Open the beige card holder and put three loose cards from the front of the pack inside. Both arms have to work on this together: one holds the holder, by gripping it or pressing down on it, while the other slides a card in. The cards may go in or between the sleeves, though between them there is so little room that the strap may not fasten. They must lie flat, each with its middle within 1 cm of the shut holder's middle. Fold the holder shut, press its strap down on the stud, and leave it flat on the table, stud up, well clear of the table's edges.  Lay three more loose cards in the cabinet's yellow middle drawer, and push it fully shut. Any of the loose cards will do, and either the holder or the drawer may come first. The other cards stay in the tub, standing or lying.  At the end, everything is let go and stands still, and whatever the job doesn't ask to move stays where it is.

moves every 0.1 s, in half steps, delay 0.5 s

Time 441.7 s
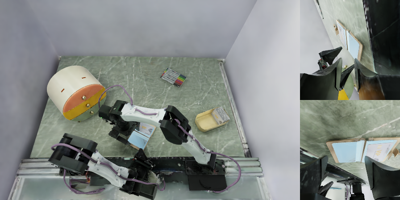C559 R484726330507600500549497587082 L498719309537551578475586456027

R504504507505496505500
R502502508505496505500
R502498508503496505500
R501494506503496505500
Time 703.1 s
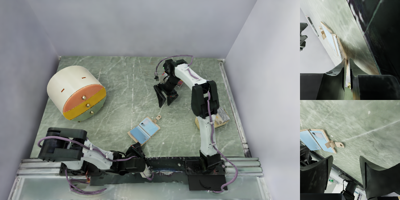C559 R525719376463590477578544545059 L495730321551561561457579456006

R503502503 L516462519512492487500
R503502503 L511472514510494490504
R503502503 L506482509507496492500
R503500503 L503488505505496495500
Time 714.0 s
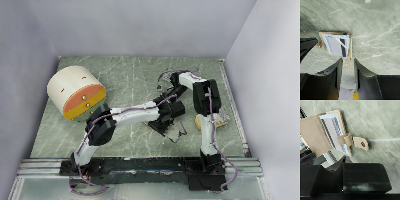C559 R525727363438567459555574537000 L513715343506599509441511420025

hold
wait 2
R500512498 L499506506498500500500
R498520498 L501512512497500503500
R497528497 L501512512
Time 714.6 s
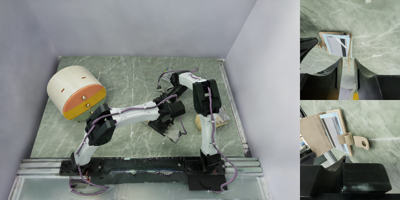C559 R525727363438567459556575537000 L513715343506599509441511420025

R494534501 L496508511
R495534503 L493502506
R495534505 L494498501
R497530505 L503496512
R497528503 L511496522
R497526503 L517496531502502500500
R498524502 L518502535504502499500
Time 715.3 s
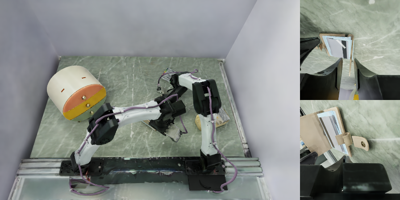C559 R525728362438567458556575537000 L514717344505600508442510419025

R498522502 L515506534505504497500
R498522502 L515504534509504496500
R498522500 L518504535515504493500
R498516500 L523504538520504488500
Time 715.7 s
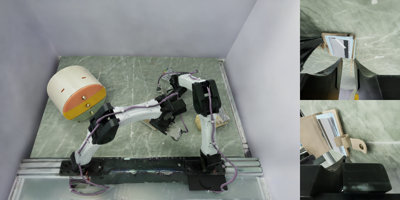C559 R525729362438567459555574538000 L515716346506599508442510419025

R500508500 L524504536522502487500
L515506530518502490500
L510502527518502490500
L510500527520502489500
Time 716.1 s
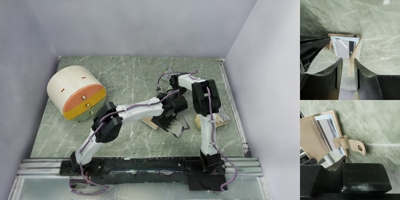C559 R525731362438567459555574538000 L518717349506599509442511419025

L510496527522502487500
L512488528523502485500
L511486524519502486500
L511486522518502488500
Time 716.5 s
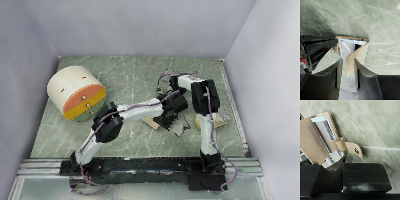C559 R524732362438567459556574537000 L521719352511598514442518420025

L511486520516502490500
L508484519515502493500
L508484517513502493500
L507484515513502493500
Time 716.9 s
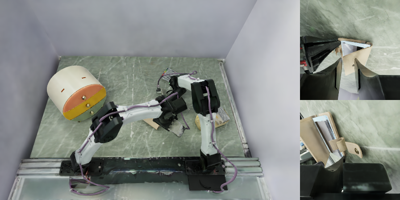C559 R524732362438567459556575536000 L521721354514597519443524421027

L504484511511502494500
L501482506507500496500
L501482504
L502488500
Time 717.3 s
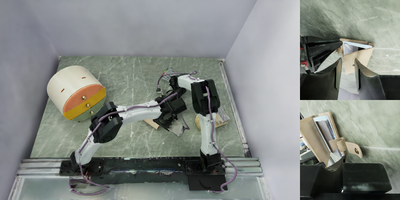C559 R524732362438567458556575536000 L522721355516596521443527422027

L500496498
hold
hold
hold
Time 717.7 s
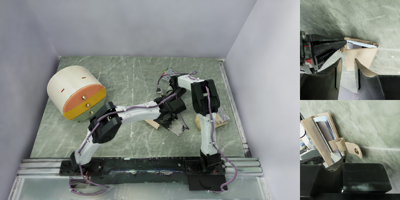C559 R524732362438567458556575536000 L522720357518595526443532424027

hold
hold
hold
hold
